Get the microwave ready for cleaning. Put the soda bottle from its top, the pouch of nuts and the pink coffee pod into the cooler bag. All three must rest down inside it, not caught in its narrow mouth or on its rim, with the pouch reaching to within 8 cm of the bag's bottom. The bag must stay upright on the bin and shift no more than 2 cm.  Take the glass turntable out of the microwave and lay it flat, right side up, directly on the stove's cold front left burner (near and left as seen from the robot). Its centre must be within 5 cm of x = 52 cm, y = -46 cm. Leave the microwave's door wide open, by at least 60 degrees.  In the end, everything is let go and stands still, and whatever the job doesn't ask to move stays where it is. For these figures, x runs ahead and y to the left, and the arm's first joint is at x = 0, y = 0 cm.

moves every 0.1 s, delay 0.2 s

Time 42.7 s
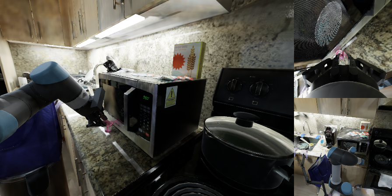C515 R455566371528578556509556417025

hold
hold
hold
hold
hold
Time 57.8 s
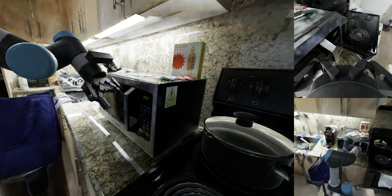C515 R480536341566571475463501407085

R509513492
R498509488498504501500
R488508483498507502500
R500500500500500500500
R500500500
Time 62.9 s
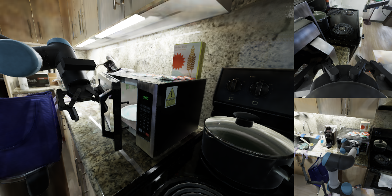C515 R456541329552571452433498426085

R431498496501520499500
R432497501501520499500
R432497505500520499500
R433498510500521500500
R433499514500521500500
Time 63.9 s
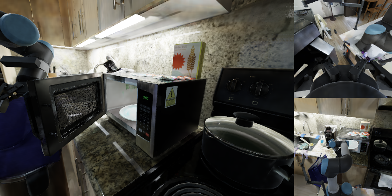C515 R396541335512571431402499482085

R443500538500520500500
R447500542500520500500
R451500542500520500500
R463500534500515500500
R472500526500511500500
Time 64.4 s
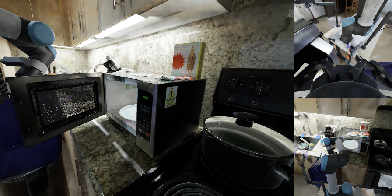C515 R374541350492571430401499510085

R486500512500505500500
R494500506
hold
hold
hold
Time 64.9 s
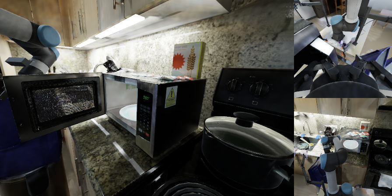C515 R365541358483571432403499523085

hold
R504493506
R508487512
R510476518502498500500
R510470520503496499500
R506454522508491499500
R502444523512488498500
R501436522515484499500
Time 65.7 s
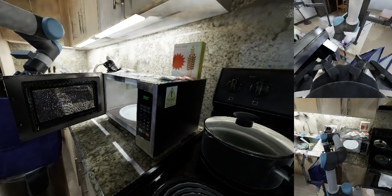C515 R368532364486573433402499520085

R504436520515483498500
R517444510513479499500
R528453501511476500500
R550464487508469501500
R564468480506464502500
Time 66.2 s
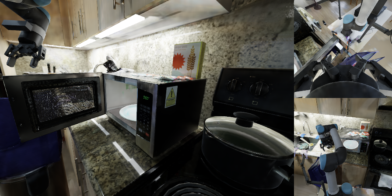C515 R372506373503585448400499494085

R577478473506462500500
R579485473507463498500
R581500474509467493500
R580509476510470490500
R575522479512476488500
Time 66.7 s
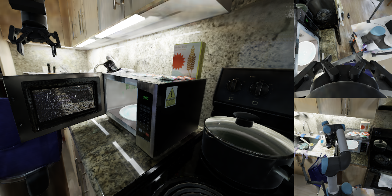C515 R402496364527590466418503443085

R569528481512480487500
R564535486514485487500
R561538489514487487500
R556546499518490490500
R551552507519491491500
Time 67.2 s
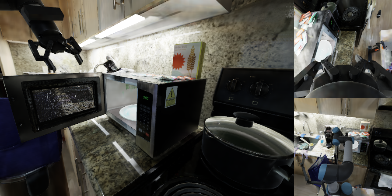C515 R435508356551586496445529422085

R541559520522495495500
R534562527522498497500
R524564534524501501500
R520565537524502502500
R516562537523502503500
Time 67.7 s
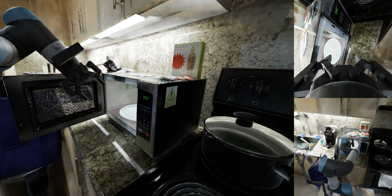C515 R455532363559576527456558432085

R516560536521503503500
R512546526516502502500
R508534519511502502500
R503516508505500501500
R501508503
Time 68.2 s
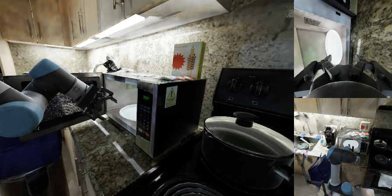C515 R462557379558566549452575455085

hold
hold
hold
R505506504499501502481
R510511509497501503481
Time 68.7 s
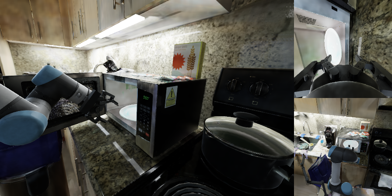C515 R463560380557565551452576457085

R516517515495502505482
R518519517495501506500
R517520516496501505500
R515519513498500503500
R509516509
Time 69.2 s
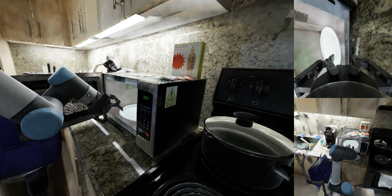C515 R468566385554571546446571454065

R507514507
R503512503
R502511502
R500509501
R500508501
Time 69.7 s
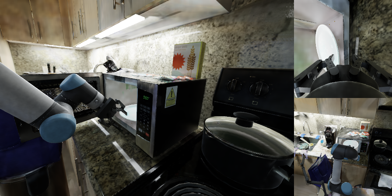C515 R472573388553572545445569453065

R497505498
R494503496
R488501491
R484501488
R481501484
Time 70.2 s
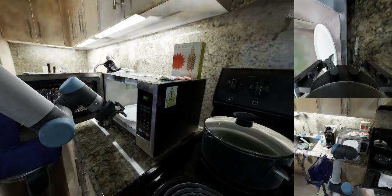C515 R470575387553572545445569454066

R480501483
R480500483
R480500483
R482499485
R483499486
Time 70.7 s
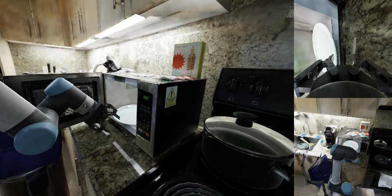C515 R463575380553572545445569453066

R490498492
R496498496
R500498499
hold
hold
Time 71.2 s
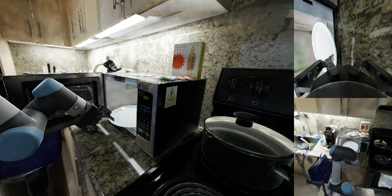C515 R458575376553572545445569453066

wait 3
R501493501
R502487502
R505486504504500495500
R508491506508500490500
R510497507512500486500
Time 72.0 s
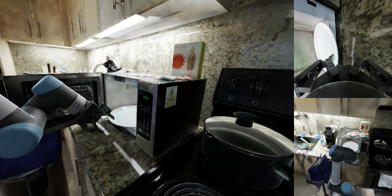C515 R458572376553572545445570454066

R510499507513500485500
R510501507513501485500
R510501507512501485500
R508503506511500487500
R506503506511500488500
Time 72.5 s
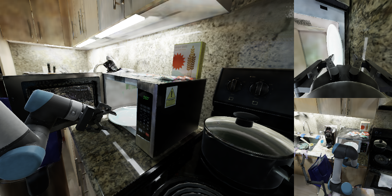C515 R462570379567549556463587468066

R505504505510500490500
R505503504508500491500
R503503503504500494500
R501503502
R500503501
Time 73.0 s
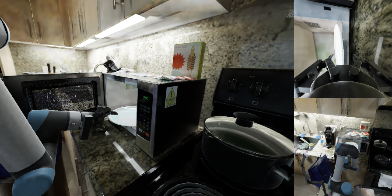C515 R465570381574527562479596482066

R500502500
R500502501
R500502501
hold
hold
hold
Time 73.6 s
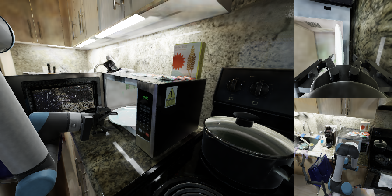C515 R465570382574526562481597483066

R500501500500500501460
R500501500500500501460
R500500500500500500460
R500499500500500499460
R500499500500500500465
R500500500500500500477
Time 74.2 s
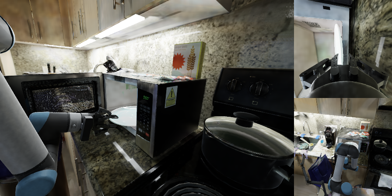C515 R465570382574526562480596483029

R500500500500500500490
R500498500501500499491
R500498500501500500490
hold
hold
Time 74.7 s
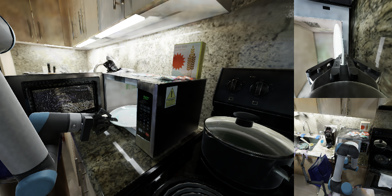C515 R465571382574526562480596483010

hold
hold
R499491500501500498490
R498484500503500497490
R496475500504500495490
R495473501505500495490
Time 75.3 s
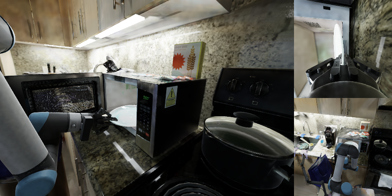C515 R465569382574525562481597484010

R488471495503499495490
R482473490502498497490
R472475481
R467477476500497501490
R463478470498498503490
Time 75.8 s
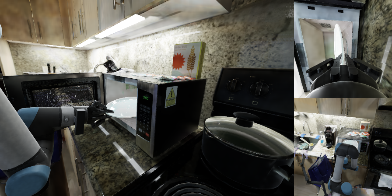C515 R460558380575518564487598488010

R463479468497499504490
R464481465495501505490
R464482462495502506490
R465483460494503507490
R466484461494504507490
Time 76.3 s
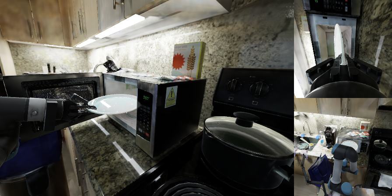C515 R443548364573526564481597483010

R473488469495504505490
R480491477496503504490
R490496489498501502490
R496498495
hold
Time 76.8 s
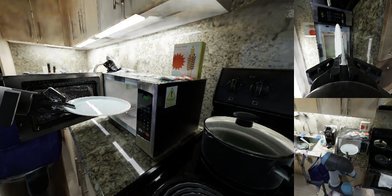C515 R432543352573535558472594478010

hold
hold
R502500490499504501490
R504498481499507502490
R508494461498515503490
R511491449498520504490
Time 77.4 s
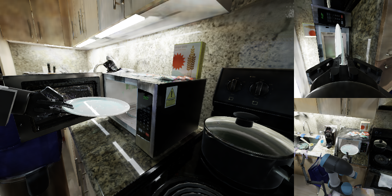C515 R432543350574537556471593478010

R519490439498524504490
R525492439499525503490
R535496442500525500490
R540498446500525498490
R548501453500524497490
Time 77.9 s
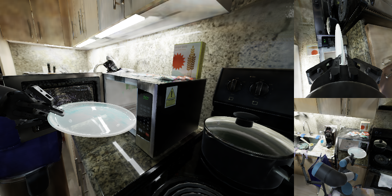C515 R440540326586542529460591486010

R552502457500523496490
R554505465500522496490
R554506469500520495490
R554507475500519496490
R555508478500518496490
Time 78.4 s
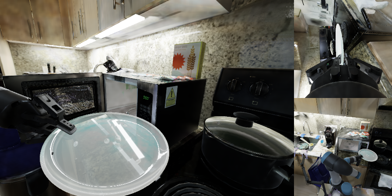C515 R461541307593537496463593500010

R555508481500517496490
R555508482499517496490
R552510483499516497490
R551512485500516498490
R544515488501514499490
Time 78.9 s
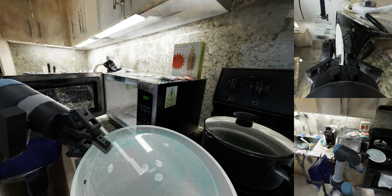C515 R486545297590532471470595509010

R539516490501513500490
R534518491501512502490
R533519492501511503490
R523520495502508504490
R514520497503505505490
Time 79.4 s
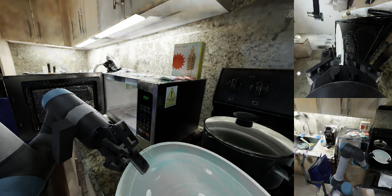C515 R506552291581532451472595517010

R505519499504502506490
R503517499504501506490
R501510500503500504490
R500503500
hold
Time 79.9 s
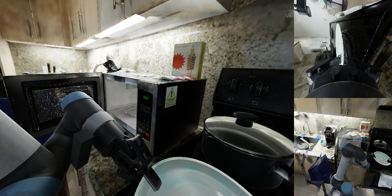C515 R509559291576541450466591522010

hold
hold
hold
R500501499501500502540
R501501499502500504540
R501500499504500506540
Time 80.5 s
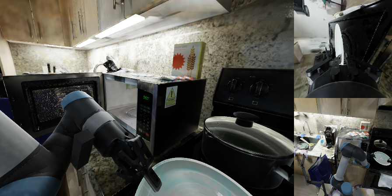C515 R509560291576542450465591523010

R501499499504500507535
R501498499505500507523
R502498499505500507512
R501498500505501506500
R500498501505501506500
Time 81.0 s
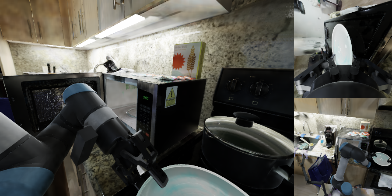C515 R509560290571552453456585528055

R494499505504500505500
R489499508504500505500
R484499511503500504500
R483500512502500504500
R481492514
